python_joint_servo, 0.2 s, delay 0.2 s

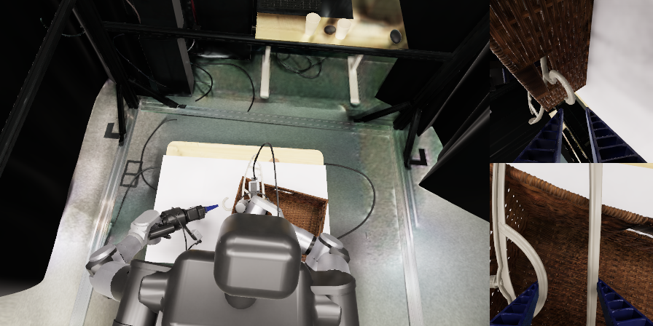R joints -39 -17 56 -89 -7 82 -32, 384 -50 94, 47 -5 -88, 12 -99 11, 66. L joints -15 44 -43 -67 -27 -37 149, 356 134 96, 42 -79 -44, 11 53 -84, 30. Camera -17 3 1400, 41 1 -91, 7 -100 2
right.servo_j([-0.675, -0.289, 0.978, -1.545, -0.124, 1.423, -0.555])
right.gripper.move(0.066)
left.servo_j([-0.255, 0.763, -0.752, -1.165, -0.475, -0.642, 2.609])
left.gripper.move(0.030)

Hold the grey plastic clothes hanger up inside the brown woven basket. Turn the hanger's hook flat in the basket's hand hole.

right.servo_j([-0.704, -0.320, 0.982, -1.565, -0.172, 1.437, -0.573])
right.gripper.move(0.025)
left.servo_j([-0.191, 0.791, -0.678, -1.218, -0.529, -0.669, 2.570])
left.gripper.move(0.031)
